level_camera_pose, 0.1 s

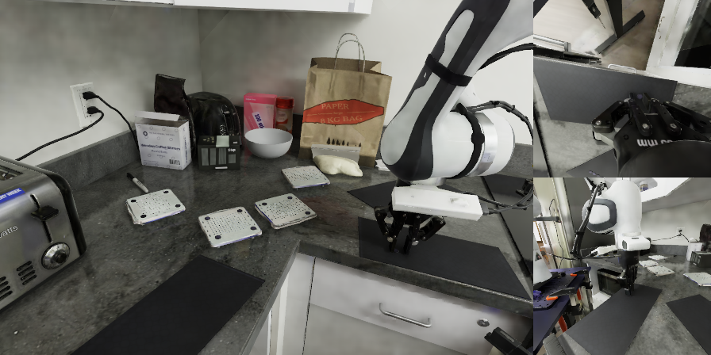R 296 431 530, 1 100 0, -98 1 20, 26. Camera 447, 1 46 89, 100 -3 0
R574608383501600500402501520026

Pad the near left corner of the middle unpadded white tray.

R574607383500600500402499521025
